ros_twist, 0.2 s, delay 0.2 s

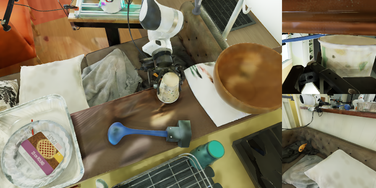R 826 333 642, 98 16 -10, -16 99 -2, 79. Camera 1198 242 1370, -45 -2 -89, -2 100 -2

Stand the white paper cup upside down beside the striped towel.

twist: {linear: {x: -0.004, y: 0.000, z: -0.003}, angular: {x: 0.00, y: 0.00, z: 0.00}}
gripper: {position: 0.080}
